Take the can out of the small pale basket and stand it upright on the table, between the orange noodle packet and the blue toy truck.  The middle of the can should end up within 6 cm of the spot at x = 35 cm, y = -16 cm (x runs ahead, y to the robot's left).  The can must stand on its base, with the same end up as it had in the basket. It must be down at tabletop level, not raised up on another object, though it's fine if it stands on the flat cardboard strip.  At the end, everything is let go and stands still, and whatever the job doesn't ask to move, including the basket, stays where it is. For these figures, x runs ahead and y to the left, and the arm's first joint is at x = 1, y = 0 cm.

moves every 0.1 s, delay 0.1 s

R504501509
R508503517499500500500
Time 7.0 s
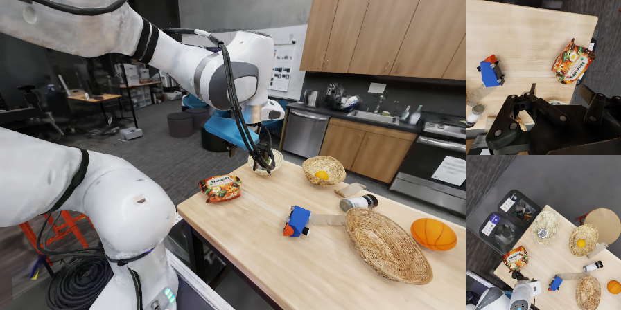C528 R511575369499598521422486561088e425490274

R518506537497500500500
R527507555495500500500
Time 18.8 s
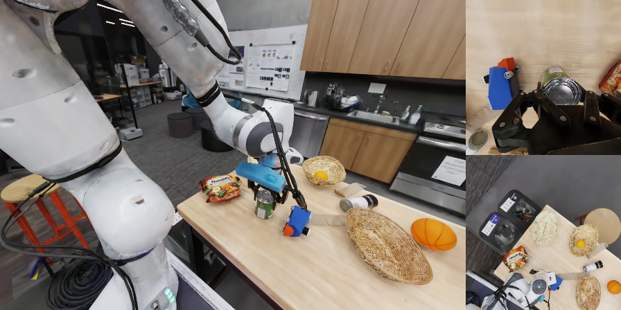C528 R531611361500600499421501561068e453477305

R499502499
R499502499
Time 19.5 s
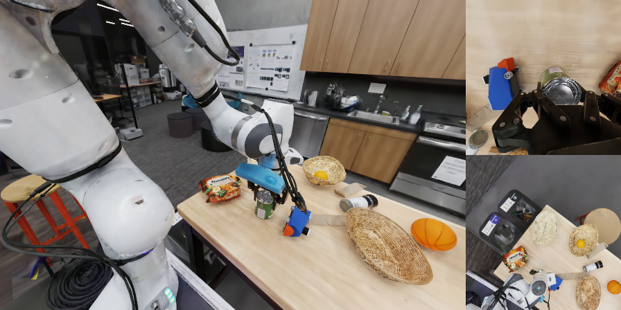C528 R531611361501600500421500561068e453477304

R499502500499500501520
R499502500499500501520
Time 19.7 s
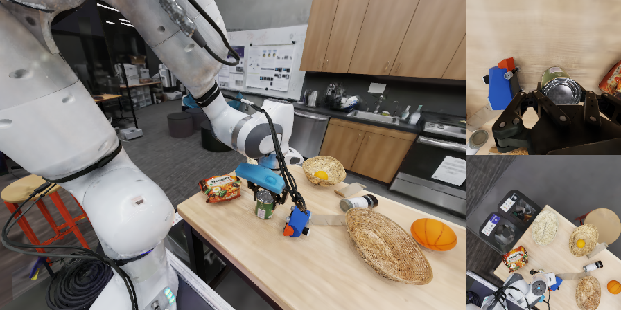C528 R531611361500600500421500561072e453477304

R500501500499500501513
R500500501500500500505
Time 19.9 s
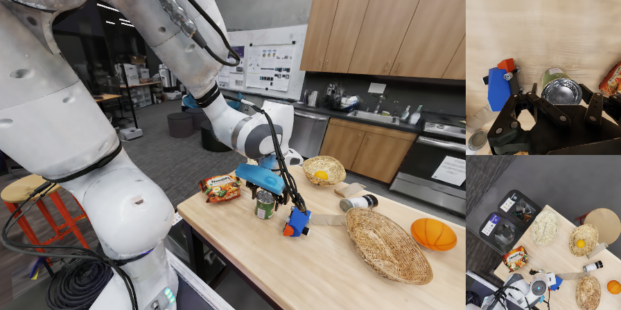C528 R530611360500600500421500561086e453477304

hold
R500498501
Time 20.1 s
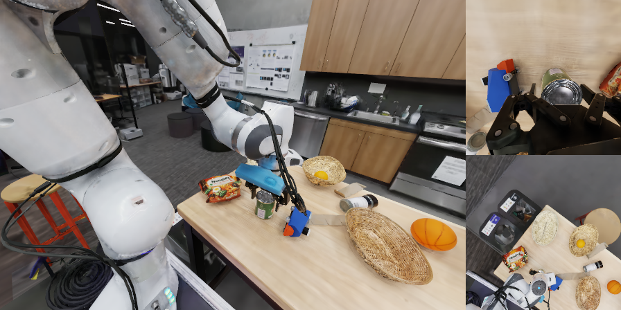C528 R530611361500600500421500561088e453477305

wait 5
R500491500
R500484500
R500468500
R499454499
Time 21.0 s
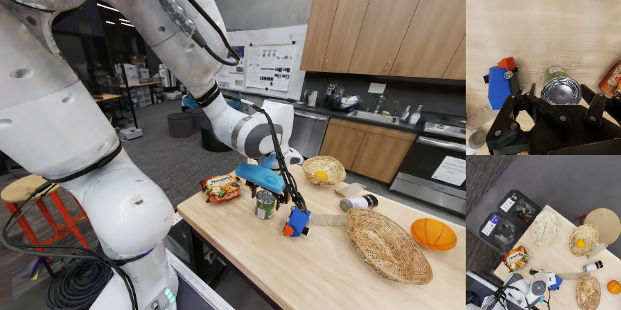C528 R531609361501600501421500561088e451477303

R498447498
R497445497
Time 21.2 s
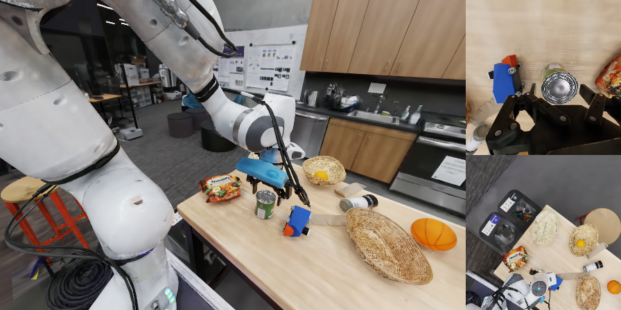C528 R531604362501600501421500561088e449477301

R496455496
R495465495
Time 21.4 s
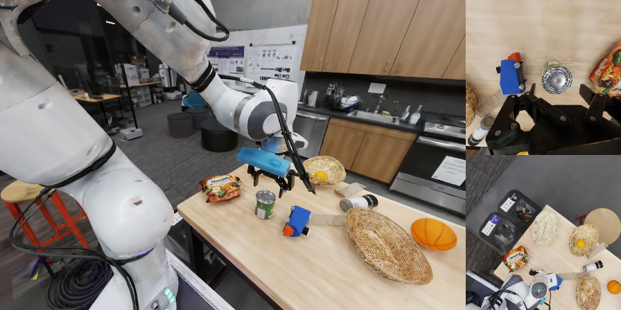C528 R532595362501600502420500560088e445478297

R495479495497501501500
R496489495497501502500
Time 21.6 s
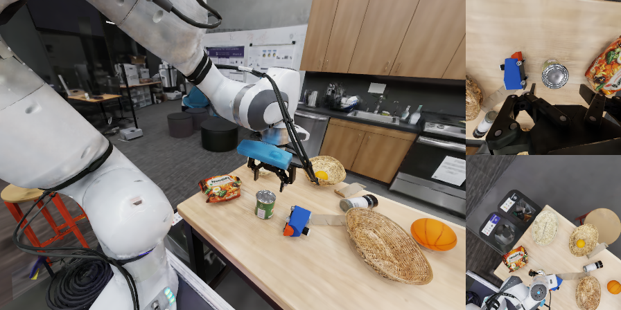C528 R531592362501600502420500560088e443478295

R497494495497501502500
R497497495497502502500
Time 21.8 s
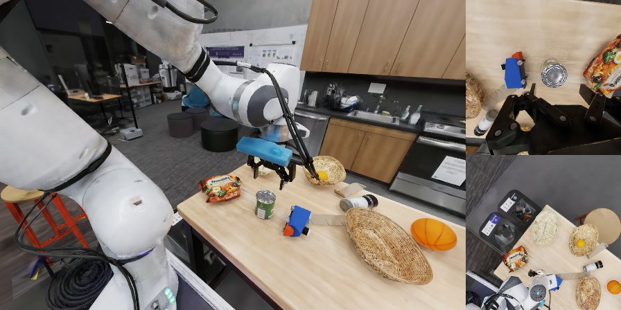C528 R531591362501600502420500560088e442479294

R498497495497502501500
R498497495497502501500
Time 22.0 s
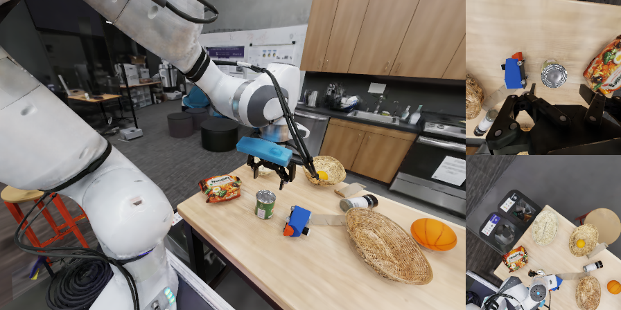C528 R531591362501600502420500560088e442479294

R499497496
R500497497
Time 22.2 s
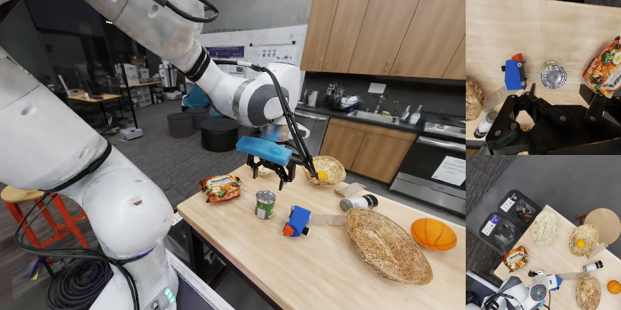C528 R530590361500600501421499561088e442479294

R501498498
hold
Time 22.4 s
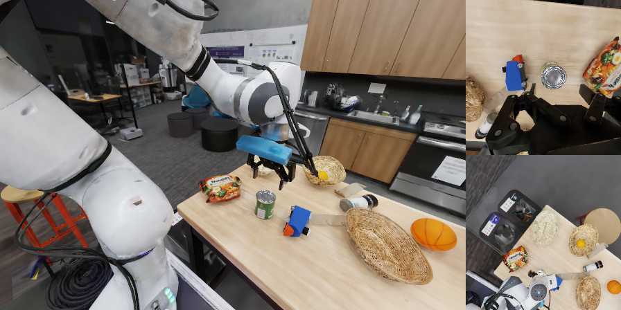C528 R530590361500600500421500561088e442479294

hold
hold
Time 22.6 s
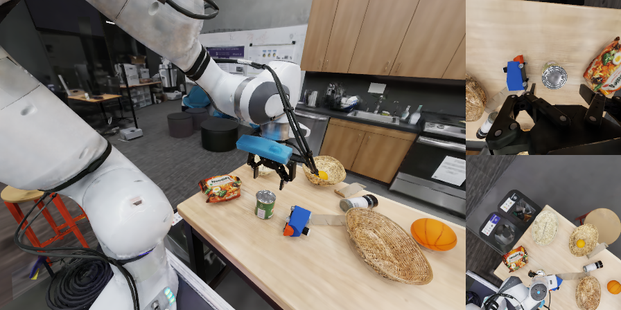C528 R531590361500600500421500562088e442479294

hold
hold
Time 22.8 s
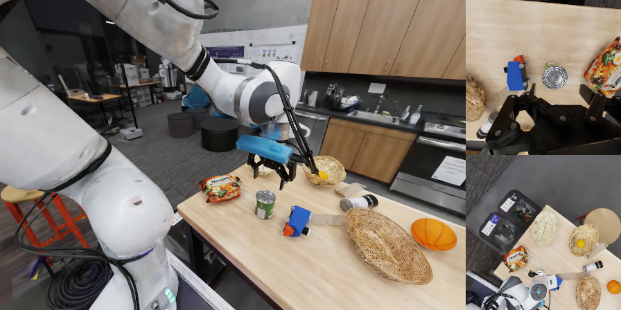C528 R531590361500600499421501562088e442479294

hold
hold
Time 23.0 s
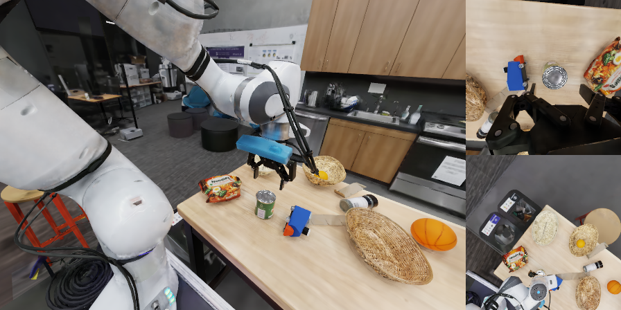C528 R531590361500600499421501562088e442479294

hold
hold
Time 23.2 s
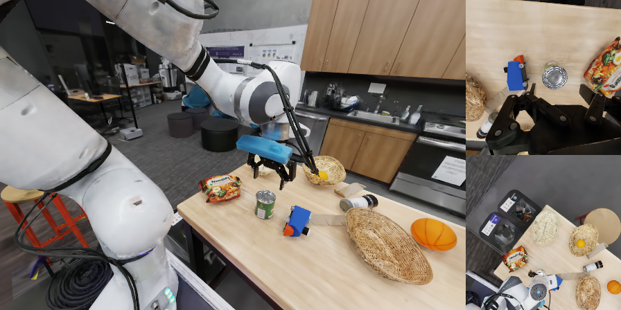C528 R531590361500600499421501562088e442479294

hold
hold
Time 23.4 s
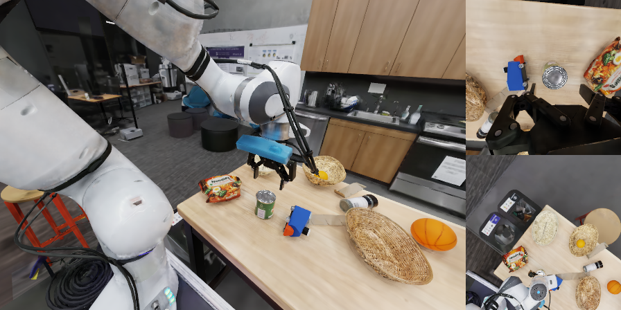C528 R531590361500600499421501562088e442479294

hold
hold
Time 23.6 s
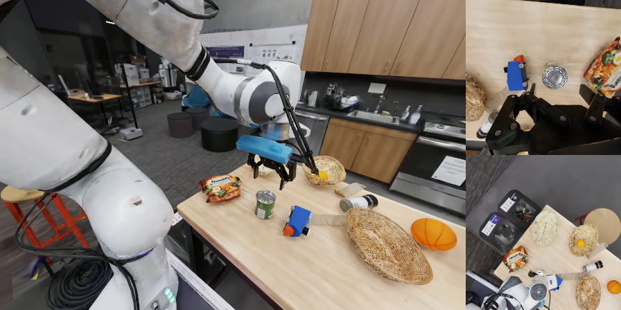C528 R531590361500600499421501562088e442479294

hold
hold
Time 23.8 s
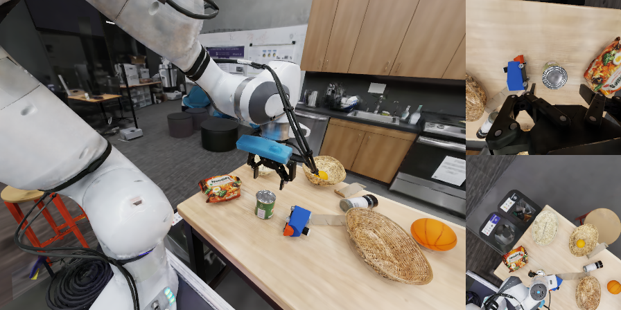C528 R531590361500600499421501561088e442479294

done
